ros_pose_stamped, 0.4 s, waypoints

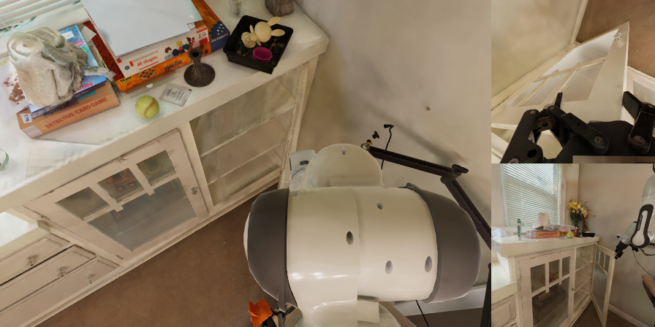R 331 -377 242, 31 -36 -88, -7 92 -40, 88. Camera 176 13 1138, 31 -32 -90, -72 -69 0
pose: {position: {x: 0.3306, y: -0.3771, z: 0.2418}, orientation: {x: -0.064, y: 0.968, z: -0.195, w: 0.146}}
gripper: {position: 0.0882}

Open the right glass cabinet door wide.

pose: {position: {x: 0.2794, y: -0.4224, z: 0.2537}, orientation: {x: -0.095, y: 0.965, z: -0.220, w: 0.109}}
gripper: {position: 0.0880}
